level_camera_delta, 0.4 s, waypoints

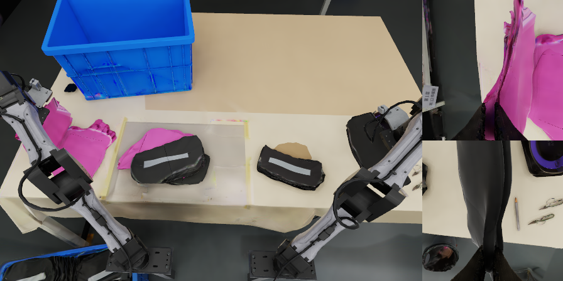R 549 664 387, 21 96 19, 94 -25 22, 9. L -610 688 521, -45 79 43, 83 54 -13, 9. Camera 914, 0 85 52, 100 0 0

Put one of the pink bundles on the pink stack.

R500500500500500500491 L565546473484514461491
